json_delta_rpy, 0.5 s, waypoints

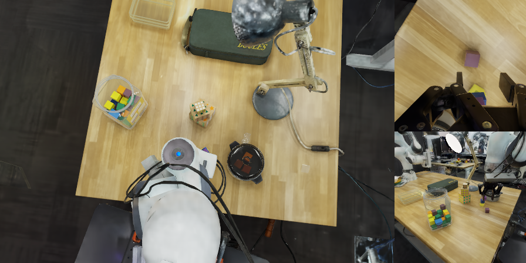R 390 65 102, 3 0 -100, 65 76 1, 52. Camera 311 3 1109, 19 6 -98, 31 -95 0

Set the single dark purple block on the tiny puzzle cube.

{"arm": {"position": {"x": -1.6, "y": -0.2, "z": -81.2}, "rotation": {"roll": 0.3, "pitch": 1.7, "yaw": -7.0}}}
